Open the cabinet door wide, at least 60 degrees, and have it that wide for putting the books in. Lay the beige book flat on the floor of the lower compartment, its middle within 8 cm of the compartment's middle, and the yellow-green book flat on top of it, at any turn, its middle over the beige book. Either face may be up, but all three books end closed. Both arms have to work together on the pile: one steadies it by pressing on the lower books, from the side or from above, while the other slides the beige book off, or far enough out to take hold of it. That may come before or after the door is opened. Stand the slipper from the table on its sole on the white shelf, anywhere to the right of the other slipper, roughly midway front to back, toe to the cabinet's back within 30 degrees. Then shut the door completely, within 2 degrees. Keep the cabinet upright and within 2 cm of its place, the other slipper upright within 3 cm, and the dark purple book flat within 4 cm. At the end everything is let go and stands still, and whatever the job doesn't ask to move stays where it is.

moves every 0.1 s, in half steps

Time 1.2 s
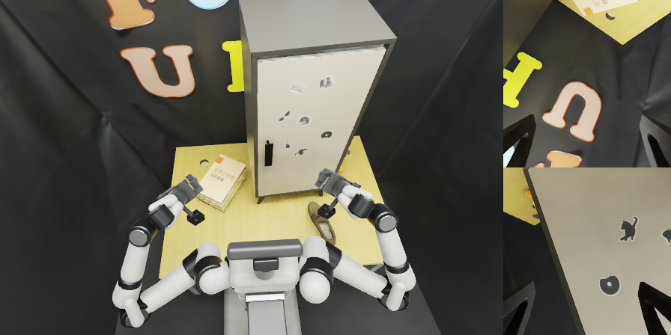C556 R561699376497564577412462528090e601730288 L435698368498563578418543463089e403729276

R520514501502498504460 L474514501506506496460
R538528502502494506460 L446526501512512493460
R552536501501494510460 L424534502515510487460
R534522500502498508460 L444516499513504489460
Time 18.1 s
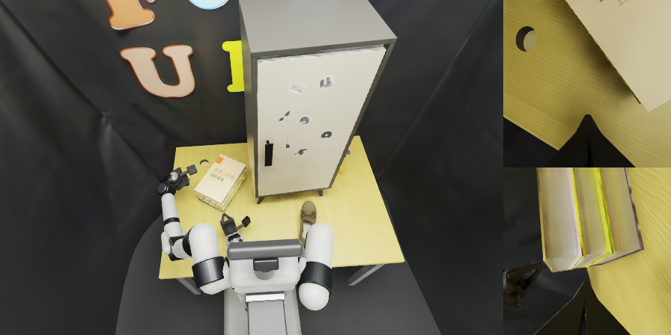C556 R452819396462526589511597477000e537771316 L406804437530586541543526414000e422750331

R484508503494500500500e485494515 Le500500500
R488508501494500498500
R488506503496500498500
R486508503494500498500
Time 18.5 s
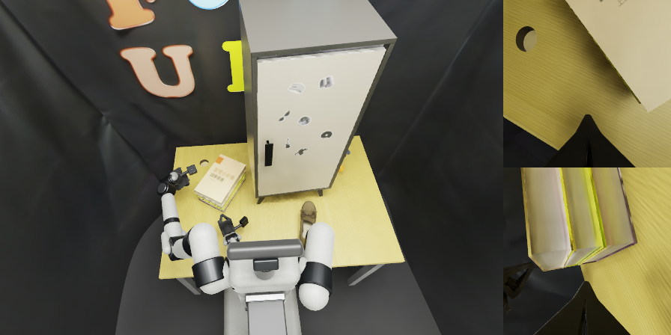C556 R450821396463530588512596473000e534770318 L406804437530586541543526414000e422750331

R486506501
R488508501494500498500
R490510501494500498500
R488508501
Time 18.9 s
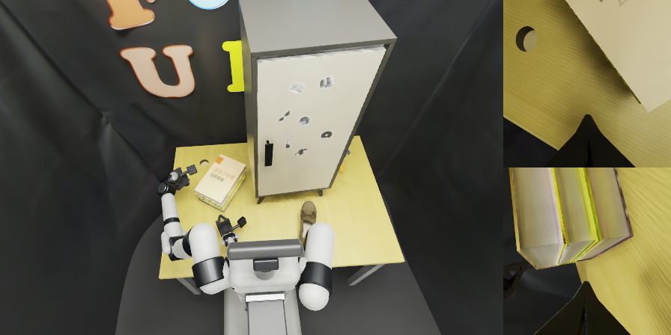C556 R447823396463533587514595470000e531769318 L406804437530586541543526414000e422750331

R490506501496500500500
R494502502
hold
hold
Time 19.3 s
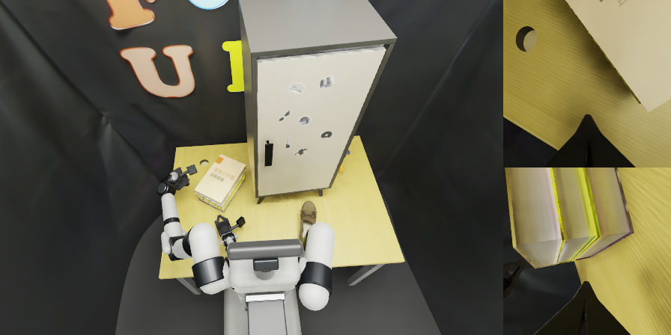C556 R446823396463533587514594470000e530769319 L406804437530586541543526414000e422750331

hold
hold
hold
hold
R497508522 L508510504
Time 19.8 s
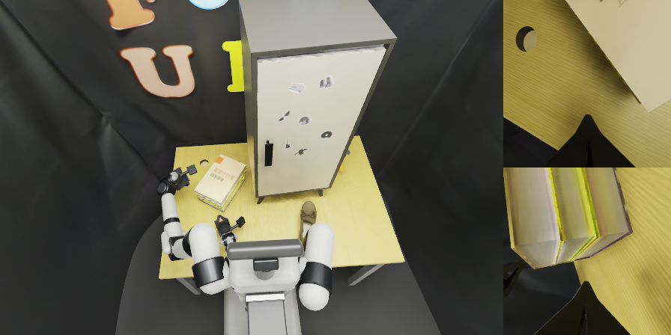C556 R446824396463535586514594468000e529769320 L406804437530586541544526414000e422750331

R494514544 L514522509
R493508560 L519530511
R487500563 L521528513
R492494544 L519524515
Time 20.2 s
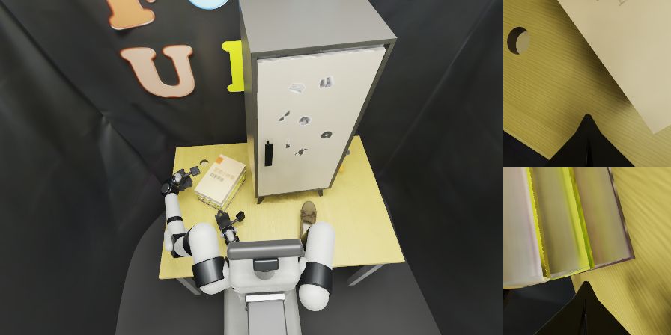C556 R445828405463536586515593467000e525766325 L409809438530587540544525414000e424750333

R499490526 L519522517
R503490516 L519524515
R505492516 L519524515
R505492514 L530512502
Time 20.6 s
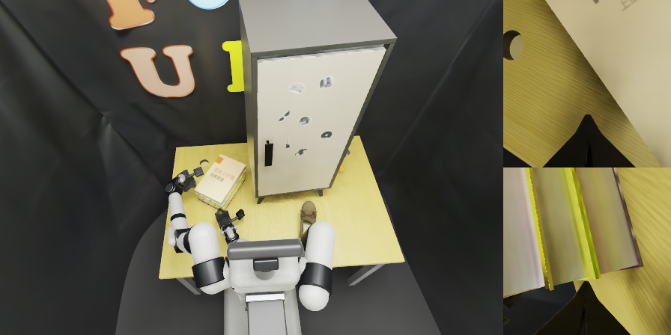C556 R445828408462536585514593467000e524765327 L413815441529586541544526414000e427749336

R507492514 L541500488
R507492516 L545498476
R509490517 L544506468
R509490517 L542508464
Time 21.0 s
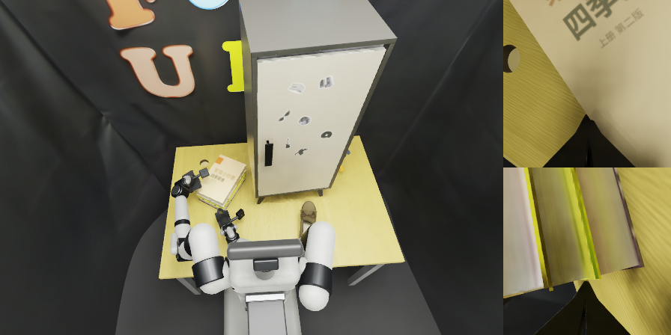C556 R445828408462536585514593467000e524765327 L419813439529586543544528415000e428755331

R509490517 L552510465
R509492517 L554512463496504498500
R509490517 L558514463496504498500
R509490517 L542516472494504498500
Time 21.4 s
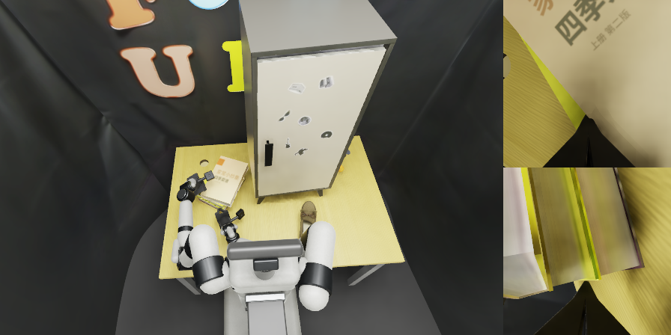C556 R445828408462536585514593467000e524765327 L426813434528586543544529415000e429760323

R509490517 L527516479494504496500
R513482489 L511496481496504496500
R516472465 L503480474494504496500
R515476449 L495472476
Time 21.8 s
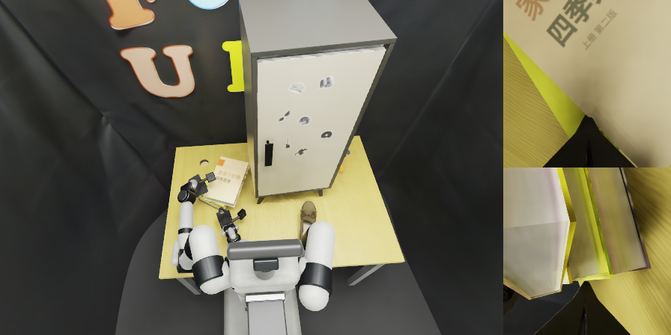C556 R447823406463533587513594469000e528767325 L428811431530586540542525413000e429761321

R506496456e518516463 L489476487
R506504458e514514467 L488476493
R506500462 L493478490
R502494464 L490476491
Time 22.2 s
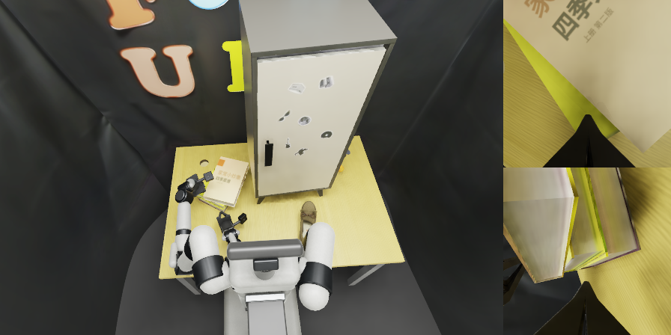C556 R448822400463534587513594469000e531769320 L427807429531586540542525413000e427761319

R499498474e508502492 L494484496e500504492
R501500478 L496488496
R501498478 L498488494
R501496480 L500484496
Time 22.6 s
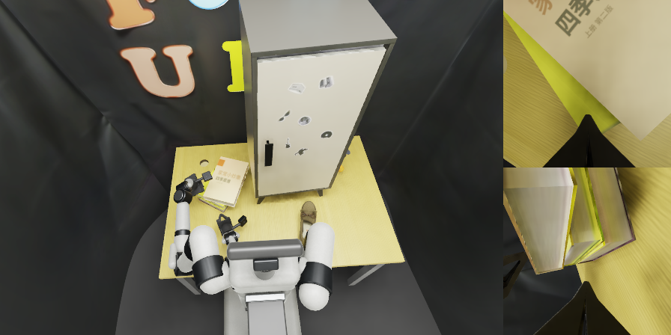C556 R449821397463534587513594469000e533770318 L425806429531587540542525413000e427761319

R499498484e506500500 L498486498e496502494
R501500484 L496488498
R501498482 L496488496
R503494484 L494484496
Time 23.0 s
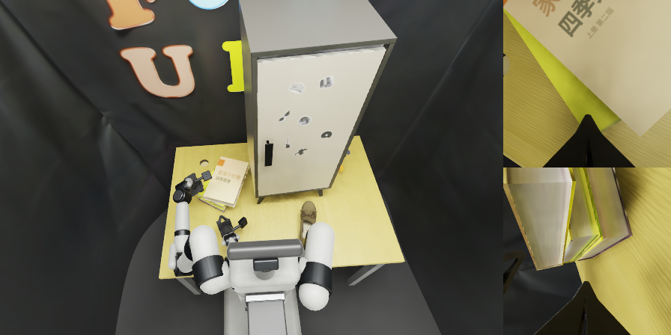C556 R449821394463534587513594469000e534770318 L425804428530587540542525413000e427761319

R499496482 L496486496
R499500486 L498490496
R499502490 L500494496
R498500492 L500494496
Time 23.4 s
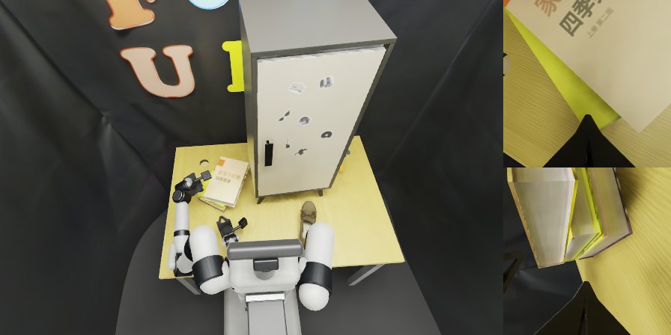C556 R449820393463534587513594469000e535770317 L425804428530587540542525413000e426761318

R498502492 L498494498
R498500496 L498492498
L500496500
hold
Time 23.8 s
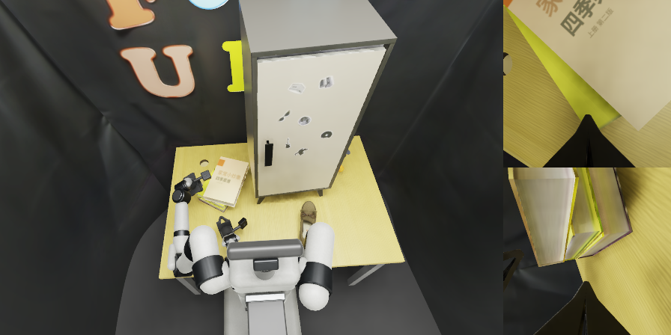C556 R449820393463534587514594469000e536770317 L424803428530586540542525413000e426761318

hold
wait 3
R520478509510492501500 L508500494508508498500
R539458518520482501500 L517500489516518495500
R541462522522482499500 L513502487516518497500
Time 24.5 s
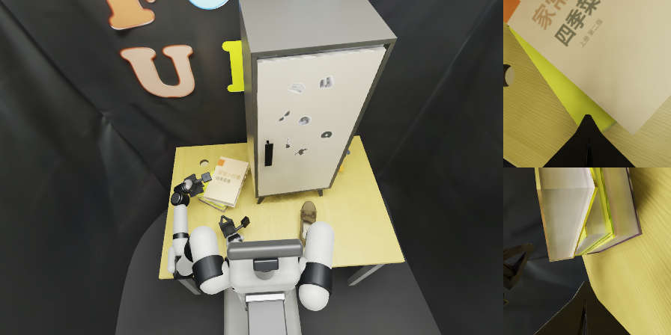C556 R453816393457528586515596476000e542770318 L427803426536583543537529412000e426762315

R545458522526488499500 L511504487516518495500
R543446516530488504500 L517496487520522493500
R539448516526490503500 L511500489516516495500
R539452512528492499500 L511508483514516495500
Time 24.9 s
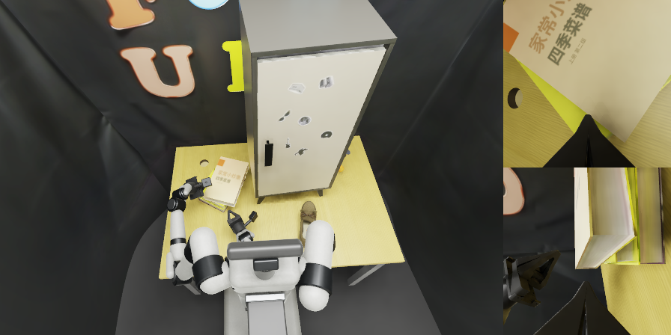C556 R460809396452515586515598491000e553768319 L430801425544577547528538412000e425763311

R542442508534494502500 L517508479519520491500
R532454506528496501500e531496490 L505510480512514493500
R532458502528500499500e523498485 L507514476513514491500
R538446502536504502500 L517504475521522487500
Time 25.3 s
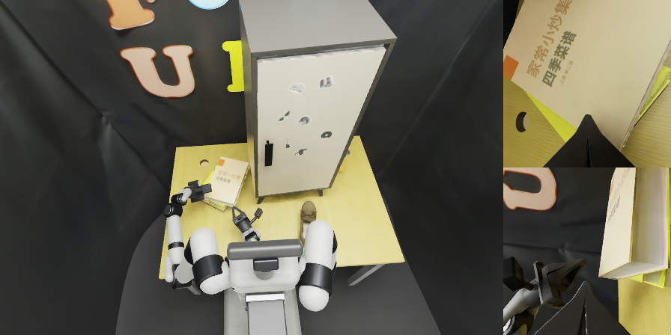C556 R466799397449498586515598511000e559767318 L434801421555568549518547414000e425763309

R540436498540506500500 L520506467521524483500
R540444492538508496500 L520508461517522481500
R536442492540510496500 L522502461513522477500
R532442492540512496500 L522500459511522475500
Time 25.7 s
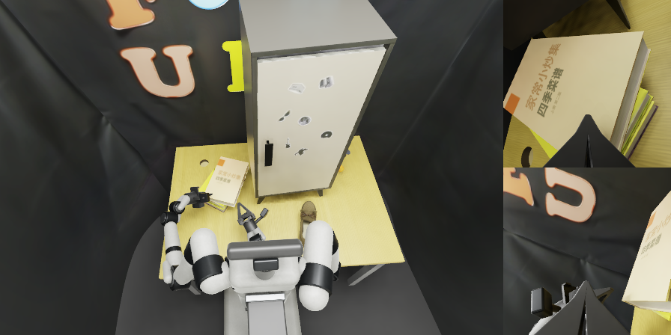C556 R474785395454472584518590540000e563766316 L440800413574550545511557419000e424763307

R530448492536514494500 L526502455505522472500
R530448494536514492500 L528492457503520472500
R528452495537516490500 L528488457498518470500
R528452495537516490500e491508487 L528488457494516470500
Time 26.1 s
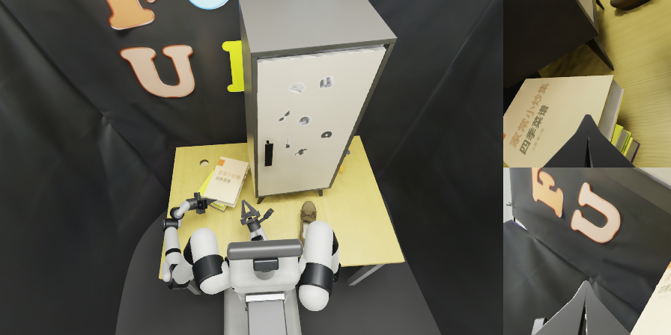C556 R480776394460456580527578557000e563766315 L446798405587534536511557418000e423762308

R526454495535518490500e489510489 L526490459488514469500
R522452493532520492500 L526488459483512471500
R520452497531520490500 L526492461477510473500e475484483
R522454501531522488500 L528494459473508473500e471482478
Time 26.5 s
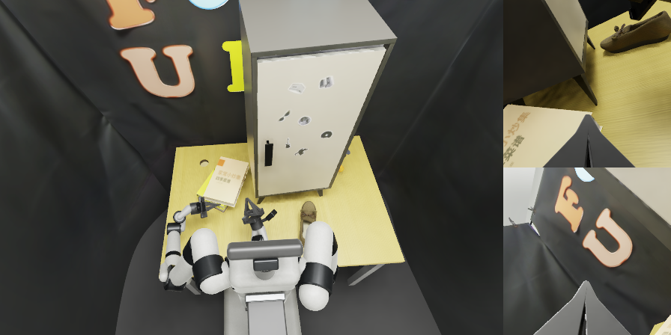C556 R485766392467439572543558569000e561768314 L454794396596515523515542410000e420760305

R526454507531524488500 L528482467473506475500
R524452509531522488500e482512491 L524480471473504477500
R526452509529524487500e481514483 L532482470471504478500
R526458505525526489500 L534486468469502478500
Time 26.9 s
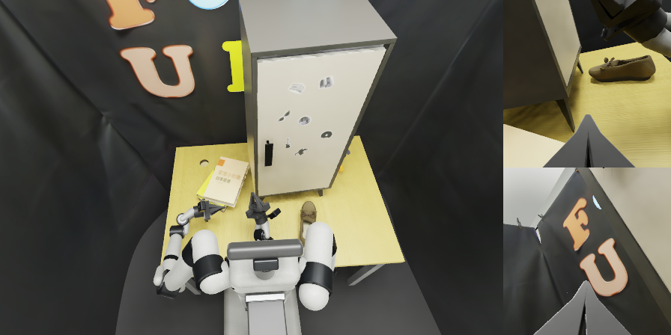C556 R491756393472427562560537571000e558769313 L459790391598502518517521404000e416758300

R520460501525526487500 L534484470469500480500e472476470
R530456508525528487500 L534484472467498482500e470474470
R532454510519530485500 L533482474465498486500
R530454508515530483500e474516453 L535482476467496486500
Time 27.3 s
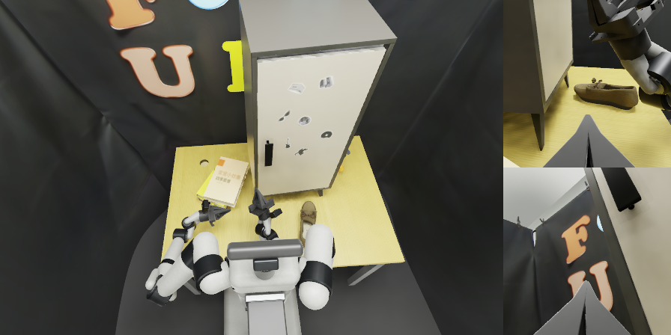C556 R496747394475420555576519562000e555772308 L467785385598494520519495402000e411753294

R534454510509532480500e473516441 L539482476467496488500
R534454510503532480500 L543482474465494488500
R534454510495532480500 L547480476462494492500
R534454510491534480500 L551480481462492494500
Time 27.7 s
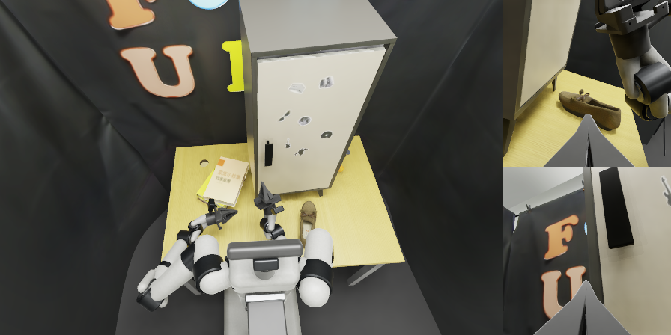C556 R502737396475423559590505544000e550774297 L476780382596492526522470407000e406748290

R530460508489534485500e440506429 L557480487464492500500
R526470507486530491500e431502438 L557482489468492502500
R514486505490516495500e472500470 L532490494484496501500e494492498
R510490503496510496500 L516496497490498501500
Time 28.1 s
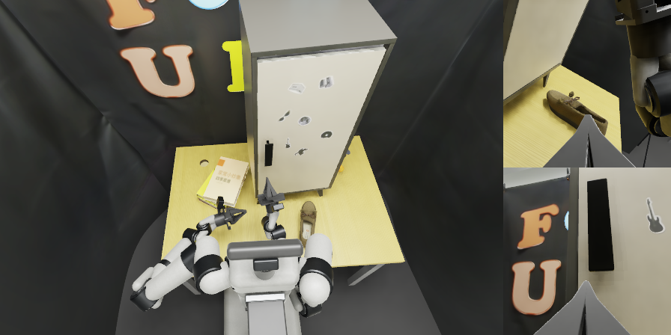C556 R507731397482428567596502528000e543775287 L485776380595496530525455414000e403744289

R504498504498506498500e514500505 L506502500494498502500e500498500
R506492504496508498500 L520492505492496502500
R504488502494510496500 L526492505490496503500
R504488502496508498500e504500498 L520490503494498502500e498496508
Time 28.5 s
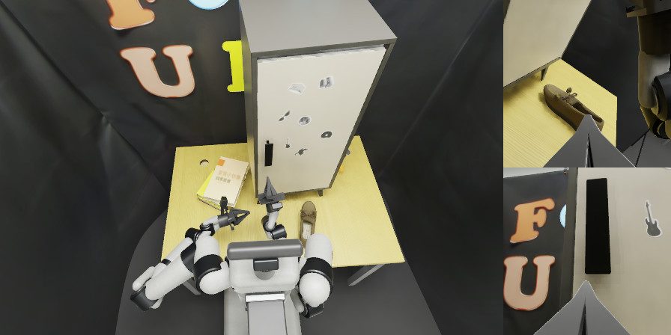C556 R507730397483430569597500523000e544774287 L488777379595500532527448419000e403744290

R504498502496506500500 L514488509498496504500
R504494504496506498500 L516492509496496504500
R504492502496506498500 L520490505494498502500
R506490502498506500500 L514492509496496502500
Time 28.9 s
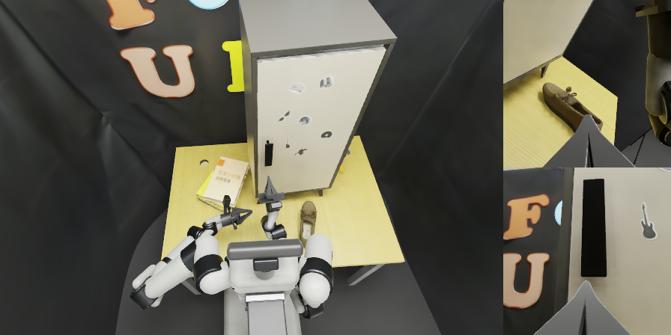C556 R508729397486431571598500519000e544774286 L491776379594503533529446421000e403743291

Re504500504 L508490508e495494512
R502498502498504500500 L510490507500498500500e493490514
R502494502498506498500 L510494507498498502500
R502492502498506498500 L507492510498496504500
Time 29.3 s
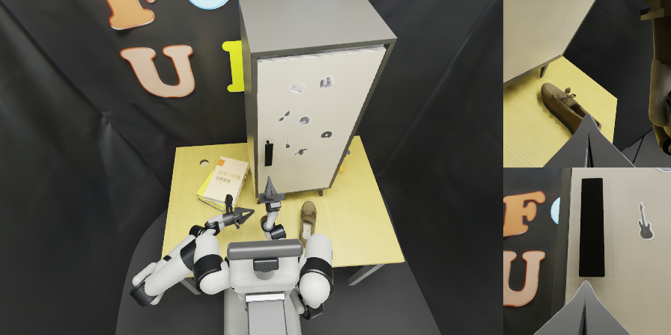C556 R508728397488432573599499515000e544774286 L494775380594505534531444423000e402742293

R504494504 L510490509
R504496504 L508492504
R504498502 L502498504e498494508
L500498504
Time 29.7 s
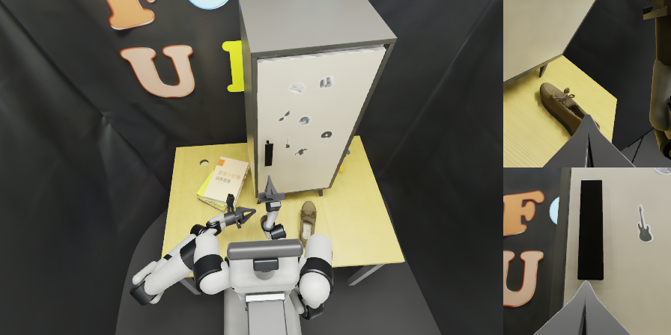C556 R509728397489432573599499514000e543774286 L495775379594505534531443424000e402742294

L498498506
L496500508
L495498510
L496500506
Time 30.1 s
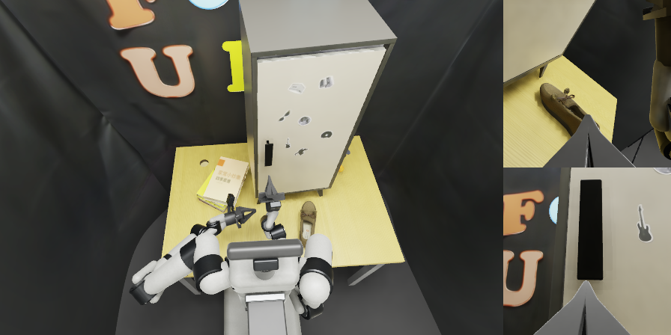C556 R509728397489433573599499514000e543774286 L495774380594505534531443424000e402742294

L498500504
hold
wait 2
R497494514500500500540
R497488526500500500540
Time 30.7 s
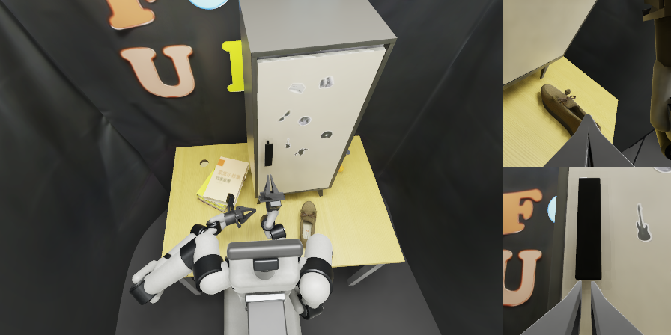C556 R509727399490433574599500513018e543774287 L495774380594505534531444424000e402742294

R494482532500500500540
R492480534500498500534
R495488522500498498521
R493488518502498498510
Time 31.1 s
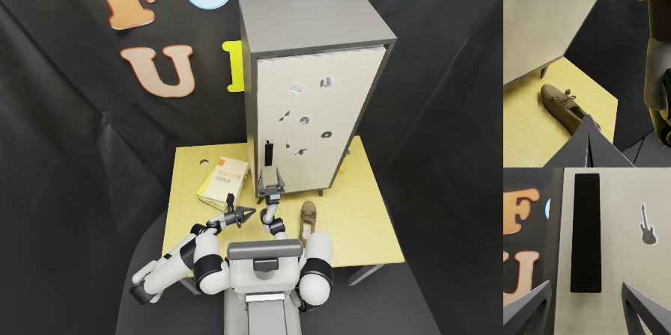C556 R509724403490433574599500513061e541775291 L495774380594505534531444424000e402742294

R493490520
R493488522
R495490514
R495494512
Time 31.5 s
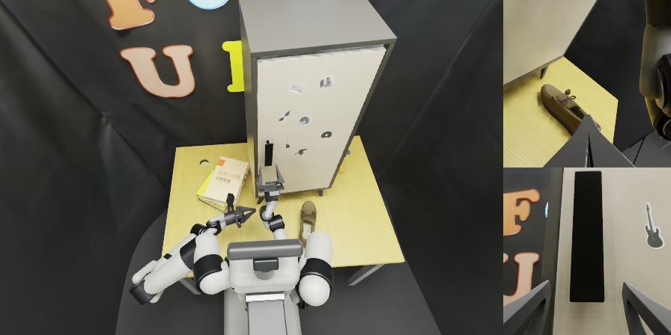C556 R508723406490433573599500513062e540775295 L495774380594505534531444424000e402742294

R495496512
R495494516
R495492516
R495492516
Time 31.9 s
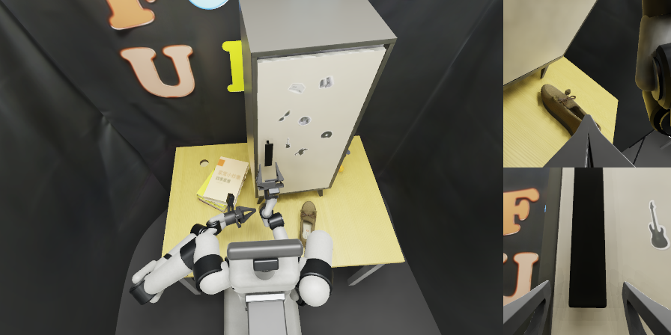C556 R508722408490433573599500513062e540775297 L495774380594505534531444424000e402742294

R497494510
R498498506
R498500504
R496500504
R496500504
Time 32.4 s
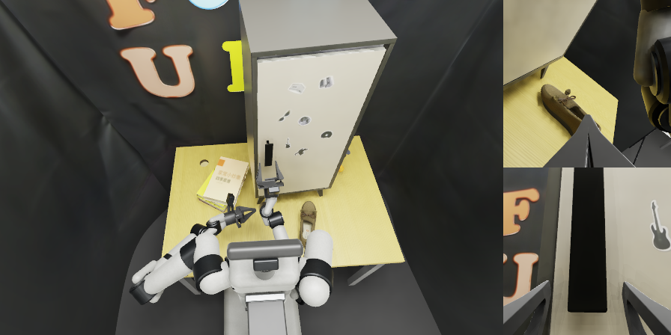C556 R508721409490433573599500514062e540775298 L495774380594505534531444424000e402742294

hold
hold
hold
hold
R500500500500500500460
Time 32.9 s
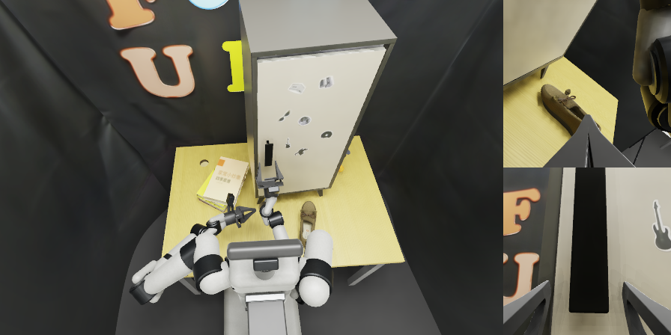C556 R507721409489433573599499514056e540775298 L495774380594505534531444424000e402742294

R500500500500500500460
R500500500500500500460
R498500500500498500470
R498500500500498500470
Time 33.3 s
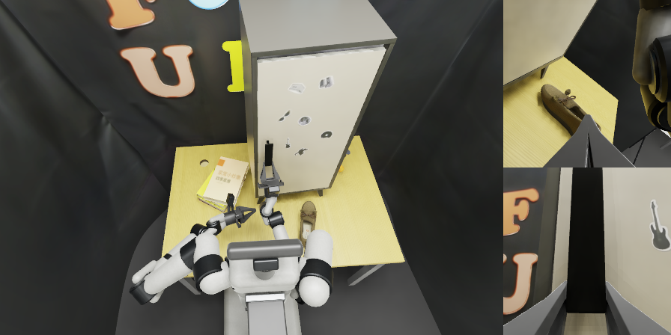C556 R508721410490433573599500514031e540775298 L495774380594505534531444424000e402742294

R496500500500498500470
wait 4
R501500490500496500490
R503500478502492500490
R508502466504488500490
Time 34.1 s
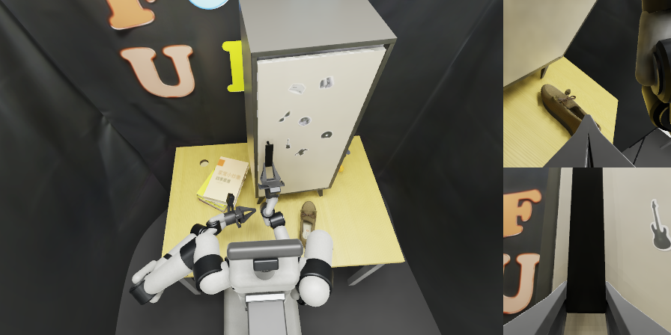C556 R508721408487433573599500517031e541775296 L495774380594505534531444424000e402742294

R510502458506486500490e502498456
R513502447508480500490e505496444
R519502437508478502490
R524500433508476502490
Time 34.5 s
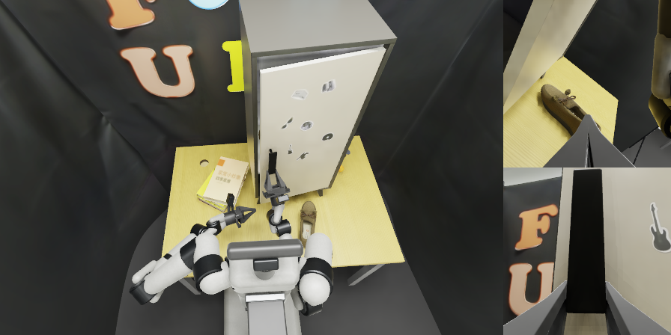C556 R511721400479429568596500529031e543775288 L495774380594505534531444424000e402742294

R526502433508478502490
R516502457506486502490
R516502463504488502490
R520500461506488502490
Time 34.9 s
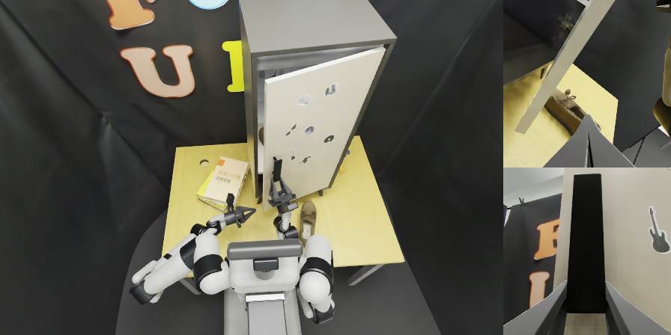C556 R515721390472426561591500542031e553772282 L495774380594505534531444424000e402742294

R520502459506486502490e565480483
R511502475504492500490e554484497
R509504480502494500490
R511502481502494502490
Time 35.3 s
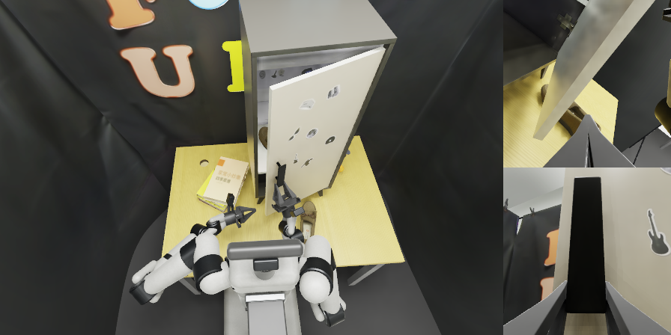C556 R518721385470424557588500547031e561770280 L495774380594505534531444424000e402742294

R511500479502494502490
R509502482500494500490e542484500
R509502484502494500490e546482504
R509502484
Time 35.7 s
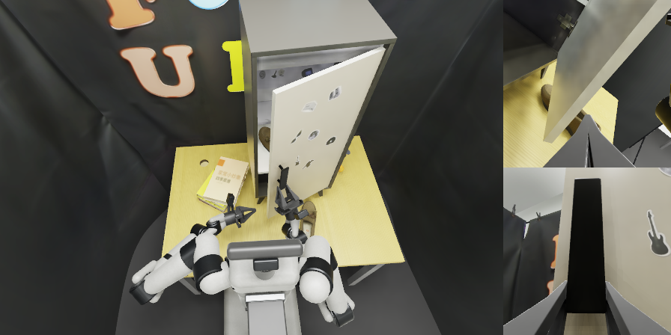C556 R520721382467423555586500551031e568767280 L495774380594505534531444424000e402742294

R509502486502496502490
R509500484e534484504
R505498488e528486505
R502500494
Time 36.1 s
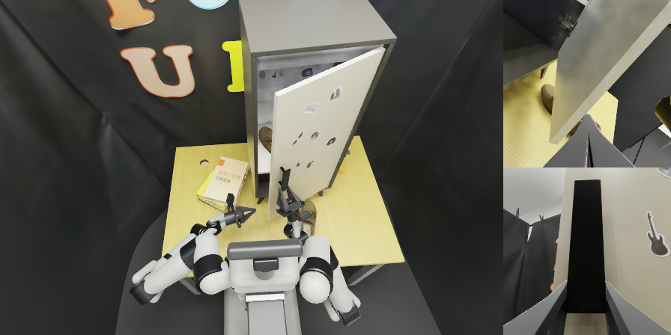C556 R521721380467422553585500553031e573765281 L495774380594505534531444424000e402742294

hold
hold
hold
hold
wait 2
